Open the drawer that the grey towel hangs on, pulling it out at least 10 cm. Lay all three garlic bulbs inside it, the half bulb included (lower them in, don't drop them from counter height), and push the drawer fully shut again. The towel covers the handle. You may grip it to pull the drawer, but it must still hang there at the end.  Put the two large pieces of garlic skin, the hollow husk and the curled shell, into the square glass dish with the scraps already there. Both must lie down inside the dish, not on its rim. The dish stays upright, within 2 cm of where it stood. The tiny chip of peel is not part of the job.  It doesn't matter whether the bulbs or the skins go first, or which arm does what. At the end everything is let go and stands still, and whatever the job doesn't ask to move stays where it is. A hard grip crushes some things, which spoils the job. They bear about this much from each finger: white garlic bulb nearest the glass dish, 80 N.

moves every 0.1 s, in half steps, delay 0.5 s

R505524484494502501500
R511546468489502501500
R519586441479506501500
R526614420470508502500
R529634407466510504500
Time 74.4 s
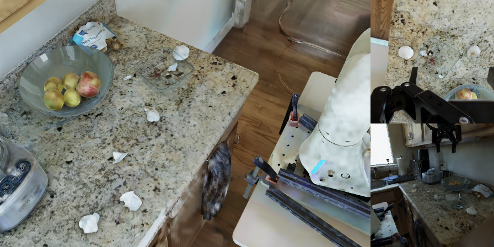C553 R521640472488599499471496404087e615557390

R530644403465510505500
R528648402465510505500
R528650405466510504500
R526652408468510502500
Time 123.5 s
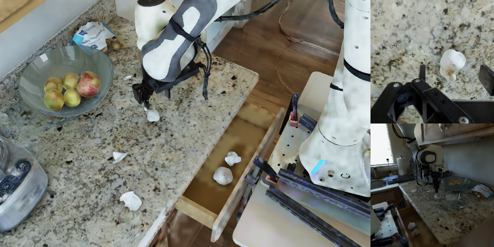C553 R479715436500600496420498440070e556567404

R483512502
R490508502
R497504503
hold
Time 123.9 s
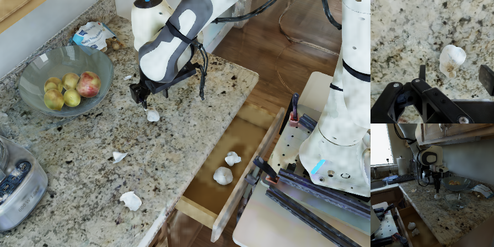C553 R477715437500600498420499440070e553568404

R504496501
R503494500
R503494497
R503494497
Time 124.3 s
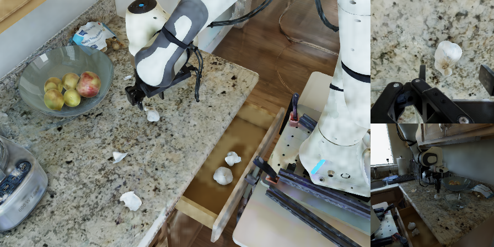C553 R475717437501600500420501440070e551570404

R503494497
R503494497
R503494497
R503494497
R503496497
R505498497
R505500497
R505500497
R505500497
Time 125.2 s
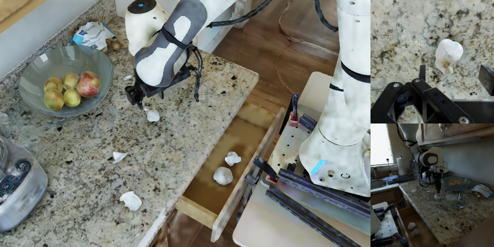C553 R474717438501600500420501440070e551570404

R505500497
R504500498
hold
hold
hold
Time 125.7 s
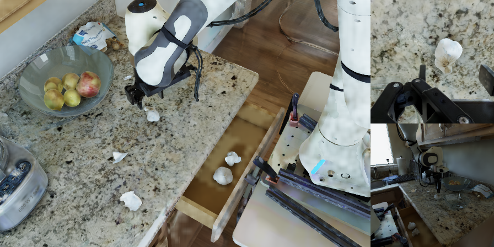C553 R474717438500600500420500440070e551570404

hold
R498520499
R497542497
R496568499
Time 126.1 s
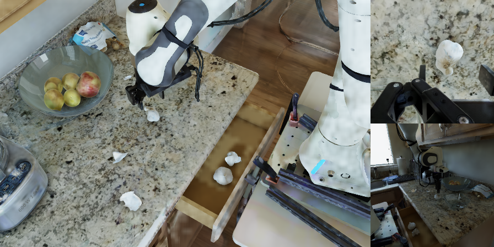C553 R475717437501600500420501440070e551570404

R492590504
R489594507
R487588510
R483562512
R477540512
R477524512499502504460
R477516512499502504460
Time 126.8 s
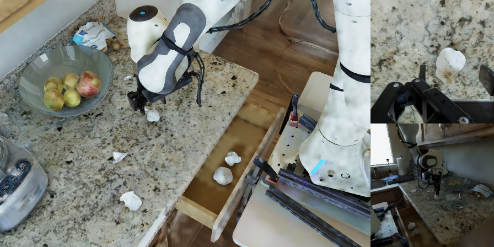C553 R477724435502600500420502440070e548573404

R478516511499502504460
R481516511499502504460
R485516509499502504460
R491516508500502503461
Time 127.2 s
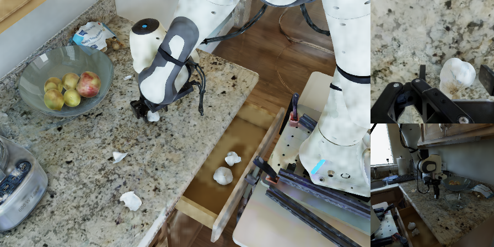C553 R477730435503600500420502440067e543576405

R493514505502500501461
R497514503500500500461
R499514502
R499514502
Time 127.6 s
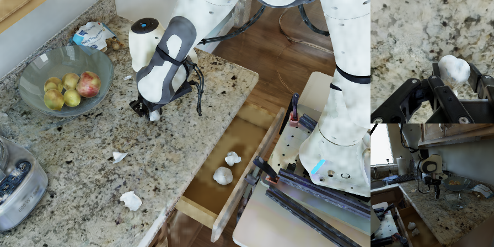C553 R475730436501600500420500441039e543577405

R499514502
R499514502
R502486501
R504458501
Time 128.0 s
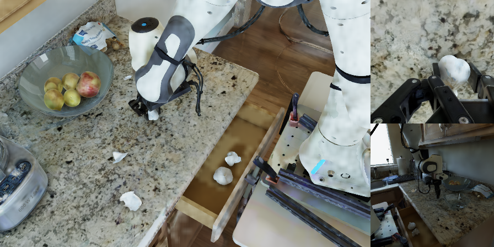C553 R475730437500600500419500441039e543577406

R512414502
R523370500
R569358497495488496490
R616362491490478497490
R668402486484468497490
R702438488478460498490
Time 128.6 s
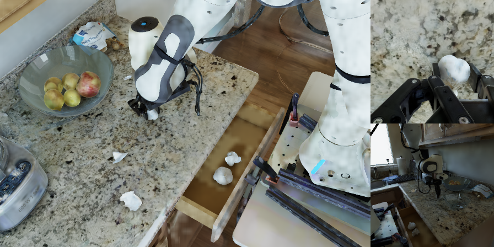C553 R473729437499600500419499441039e545575406

R716466487476458498490
R719478484473456501490
R710480479473456504490
R702478476472458509490
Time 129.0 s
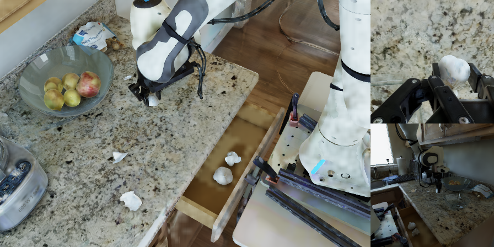C553 R480713440499600497425497434039e557567405

R696480473473458511490
R692484470473460514490
R665514461477468512490
R639544453483476512490
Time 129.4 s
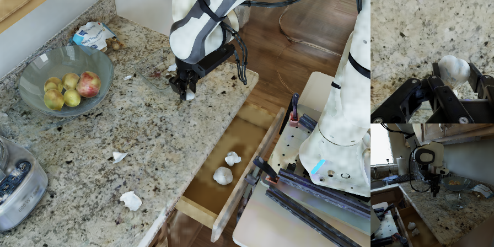C553 R510712442501599486441490420039e572560405

R597568447488484508490
R565586452495490506490
R543594463502494501490
R534600471503494497490
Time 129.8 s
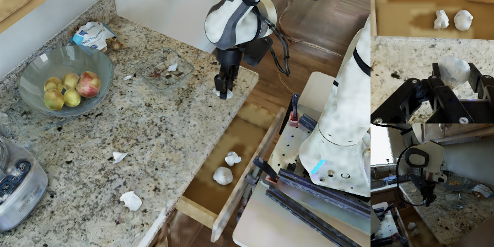C553 R538713443501597476458478412039e583557406

R526604477505492494490
R515608484505492494490
R508616491507494495490
R502624494507496495490
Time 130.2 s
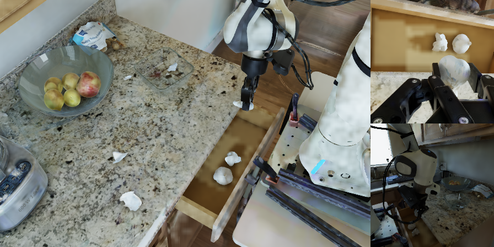C553 R549723437495595471464471411039e579559409

R501622498507500495490
R502620501508504493490
R501602506507504495490
R501584508508504496490
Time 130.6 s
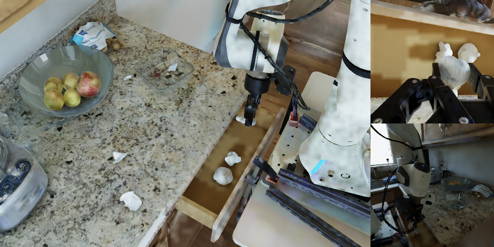C553 R551737432496596473466474410039e560568415

R501568511507504498490
R501558514507504501490
R501552514507504501490
R501550511506504502490
